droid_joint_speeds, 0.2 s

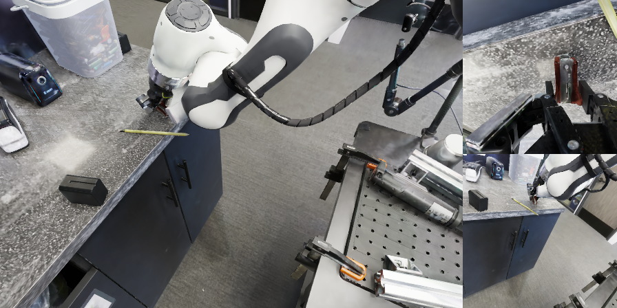R joints 4 60 -6 -78 -18 169 32, 840 -10 42, 50 -13 -86, 25 97 0, 29. Camera 400 382 535, 30 -54 -79, -87 -49 0

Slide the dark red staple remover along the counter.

[-0.09, -0.03, 0.25, -0.04, -0.02, 0.04, -0.42, 1.00]
